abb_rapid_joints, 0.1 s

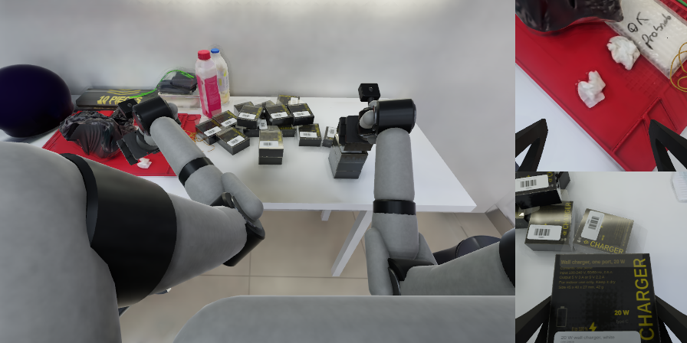R joints -4 -7 2 -119 -23 78 -18, 628 -206 134, 72 -2 -69, -1 -100 1, 73. L joints -19 -29 41 -98 -31 63 4, 605 369 95, 48 43 -76, 67 -75 -1, 84. Torso joints 679. Base. Camera 64 63 562, 70 0 -72, 0 -100 0
T_ROB_R: MoveAbsJ [-4.2,-6.7,2.2,-119.4,-22.7,78.3,-18.3], vmax, fine, tool0;
T_ROB_R: g_MoveTo 73.4;
T_ROB_L: MoveAbsJ [-19.1,-28.9,40.8,-98.0,-30.9,62.9,4.4], vmax, fine, tool0;
T_ROB_L: g_MoveTo 84.4;
Set_torso [679.3];
Set_base [0.0,0.0,0.0];

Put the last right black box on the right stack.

T_ROB_R: MoveAbsJ [-3.6,-6.8,2.2,-118.9,-22.7,77.4,-18.3], vmax, fine, tool0;
T_ROB_R: g_MoveTo 58.9;
T_ROB_L: g_MoveTo 85.2;
